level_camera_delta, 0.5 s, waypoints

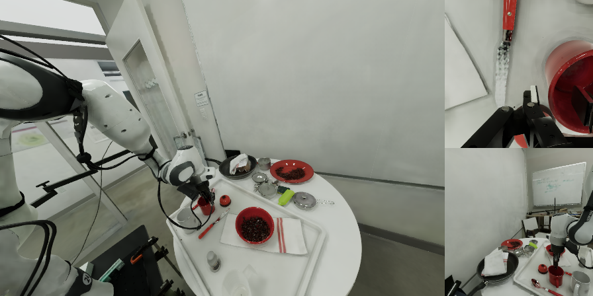R -203 504 507, 2 100 2, -74 0 67, 35. Camera 592, -10 38 92, 97 25 0

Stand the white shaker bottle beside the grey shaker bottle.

R470450550498472501501
